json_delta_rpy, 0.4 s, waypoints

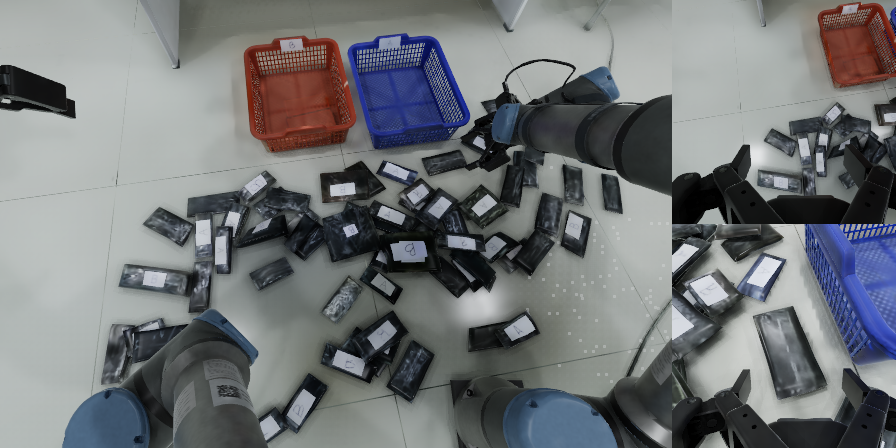R 610 -341 34, 2 64 -77, 100 -3 0, 87. L 369 368 442, 48 3 -87, 2 -100 -2, 88. Camera 75 1 753, 42 0 -91, 0 -100 1

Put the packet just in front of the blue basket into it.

{"right": {"position": {"x": 0.2, "y": 15.5, "z": -18.1}, "rotation": {"roll": 0.1, "pitch": 0.1, "yaw": 0.0}}}
